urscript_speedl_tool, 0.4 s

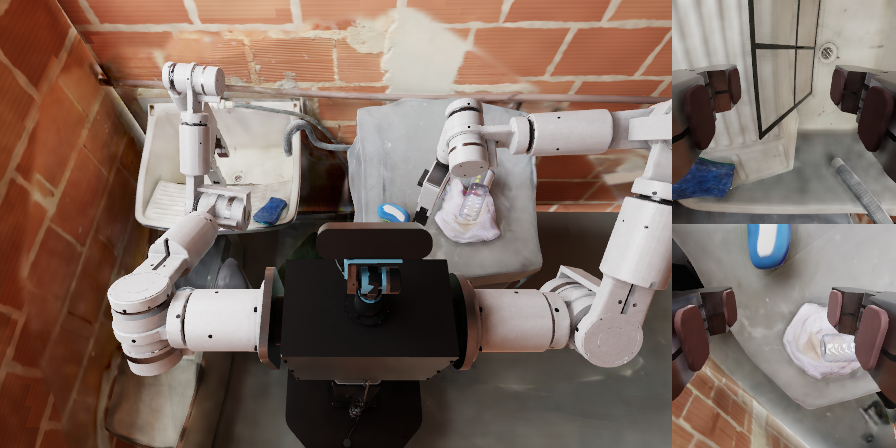R 248 1014 582, 5 99 12, 52 -13 84, 101. L -397 1133 808, 0 100 10, 2 -10 99, 102. Camera 1152, -1 88 47, 100 1 0

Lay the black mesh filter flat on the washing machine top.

speedl(in_tool([0.000, 0.000, 0.000, 0.00, 0.00, 0.00]), a=5) # right
rq_move(0) # right
speedl(in_tool([-0.002, 0.004, 0.027, 0.00, 0.00, 0.00]), a=5) # left
rq_move(0) # left
